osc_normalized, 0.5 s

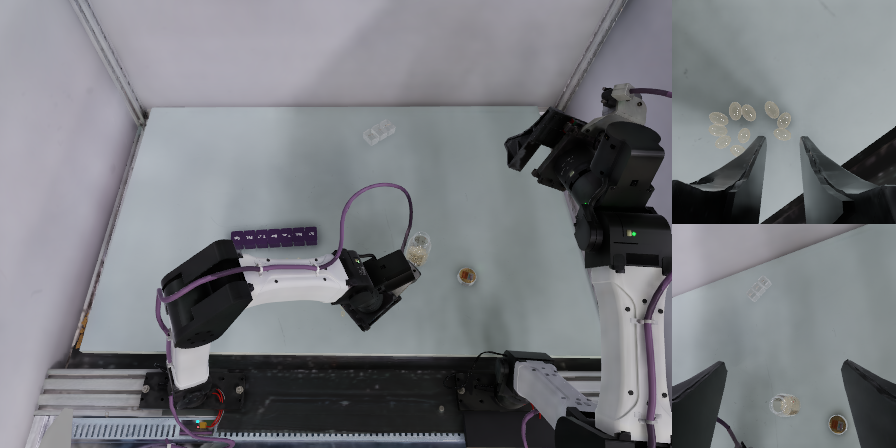R 303 -293 382, 95 5 -32, -8 -92 -37, 85. L 149 -27 27, 19 -22 -96, -78 -63 -1, 24. Camera -177 14 963, 51 2 -86, 1 -100 -1

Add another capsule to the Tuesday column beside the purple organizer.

[0.000, 0.000, 0.000, 0.000, 0.000, 0.000, -1.00, -0.002, 0.000, -0.036, 0.000, 0.000, 0.000, 0.43]
